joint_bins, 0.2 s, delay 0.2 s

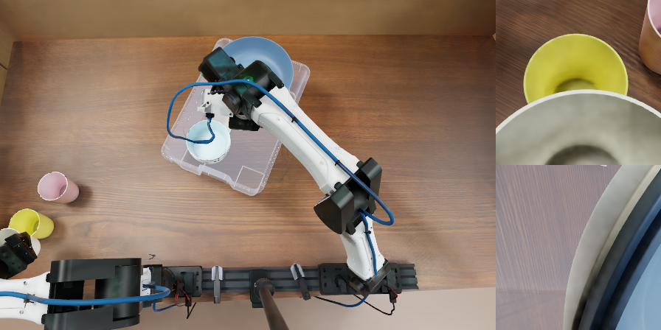R joints 42 125 129 -79 16 -44, 386 23 196, 35 -5 -94, 92 -15 35, 11. L joints 92 78 61 -52 36 57, 85 549 178, 58 31 -76, 49 -87 1, 76. Camera 28 29 898, 30 0 -95, -2 -100 0

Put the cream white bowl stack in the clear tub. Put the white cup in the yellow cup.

128 127 102 150 127 128 0 112 141 132 145 121 111 162
